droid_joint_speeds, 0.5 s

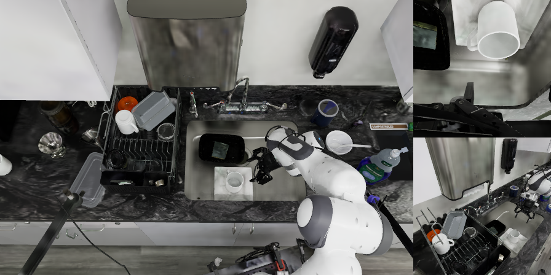R joints -57 29 31 -124 32 131 -132, 509 -119 52, 13 62 -77, -98 21 1, 88. Camera 95 193 1330, 43 -13 -89, -29 -96 0

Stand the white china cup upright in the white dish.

[0.01, 0.00, 0.00, 0.00, 0.00, 0.00, 0.00, 0.00]
